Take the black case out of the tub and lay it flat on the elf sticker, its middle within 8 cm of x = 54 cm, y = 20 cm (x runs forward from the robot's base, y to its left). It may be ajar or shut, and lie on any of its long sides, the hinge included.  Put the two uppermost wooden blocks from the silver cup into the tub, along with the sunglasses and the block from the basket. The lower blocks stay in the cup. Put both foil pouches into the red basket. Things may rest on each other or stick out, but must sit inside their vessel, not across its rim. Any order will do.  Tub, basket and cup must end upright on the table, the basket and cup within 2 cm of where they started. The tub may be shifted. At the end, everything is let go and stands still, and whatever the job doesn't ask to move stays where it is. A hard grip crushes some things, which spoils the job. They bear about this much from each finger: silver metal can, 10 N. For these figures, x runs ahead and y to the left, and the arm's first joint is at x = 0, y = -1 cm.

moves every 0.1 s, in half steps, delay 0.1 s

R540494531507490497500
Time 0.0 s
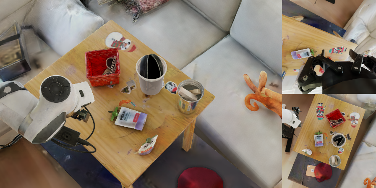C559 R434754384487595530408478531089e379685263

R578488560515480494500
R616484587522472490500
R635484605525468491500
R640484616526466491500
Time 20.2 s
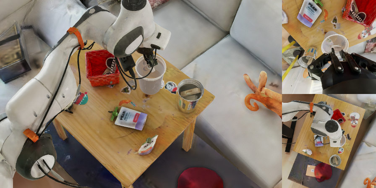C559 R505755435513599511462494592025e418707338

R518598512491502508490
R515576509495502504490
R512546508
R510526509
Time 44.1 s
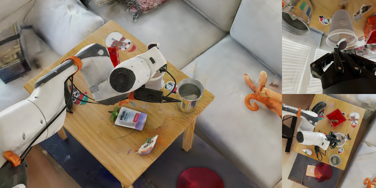C559 R509753436530569566405512530008e407689315

R513566499484502489493
R512534497489502490493
R510512498493502490493
R510496498498502490493
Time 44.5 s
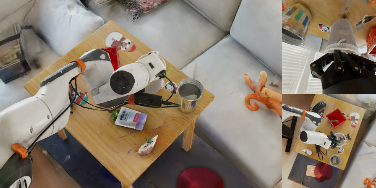C559 R510764436530572562405515529008e408691319

R510492498499502492493
R510492498499502492493
R510492498499502492493
R508494499499502494493
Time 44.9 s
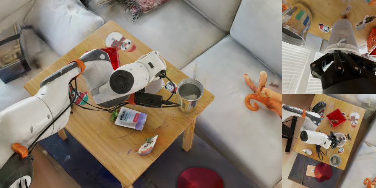C559 R510764436532572561406517529008e408691320

R504498498
hold
hold
R498504496
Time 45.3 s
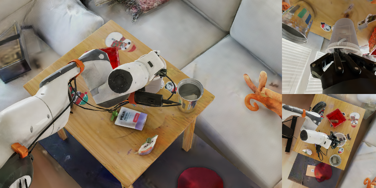C559 R511762436534572561406519529008e408691320

R498504496
R498504496
hold
hold
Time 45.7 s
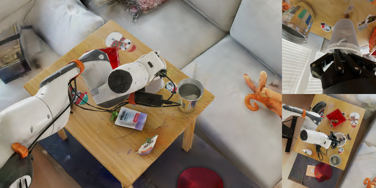C559 R511763436534572561406519529008e408691320

hold
hold
hold
R498498501500500500514
R498498501500500500511
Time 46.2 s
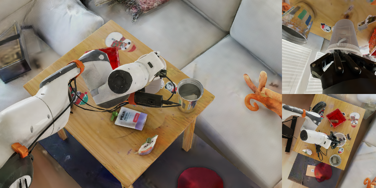C559 R511763436534572561406519529008e408691320

R498498501500500500511
hold
hold
hold
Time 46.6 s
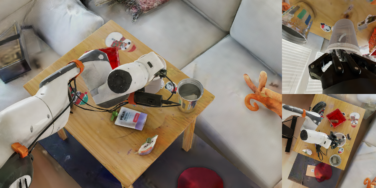C559 R511763436534572561406519529019e408691320

hold
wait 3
R489456481
R479414461
R437410471488506512527
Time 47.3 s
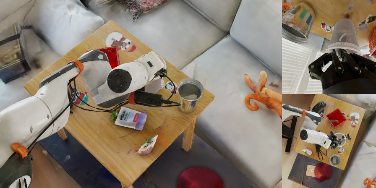C559 R511761435535572560407521530019e407690319

R393428483476512526527
R357472512463522536523
R346504536456528539514
R354520555451534537500
